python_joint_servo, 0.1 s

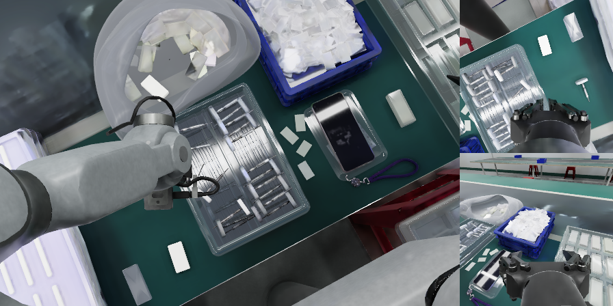R joints 83 -73 -86 115 5 -29 -79, 300 -449 216, 75 34 -57, 41 -91 0, 89. L joints 123 74 -56 -113 26 -19 25, 363 128 125, 0 0 -100, 41 91 0, 14. Camera 170 102 1144, 18 -9 -98, -46 -89 0
right.servo_j([1.455, -1.268, -1.502, 2.011, 0.091, -0.499, -1.384])
right.gripper.move(0.089)
left.servo_j([2.144, 1.297, -0.970, -1.969, 0.446, -0.334, 0.428])
left.gripper.move(0.014)

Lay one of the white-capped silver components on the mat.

left.servo_j([2.149, 1.318, -0.983, -1.974, 0.468, -0.347, 0.422])
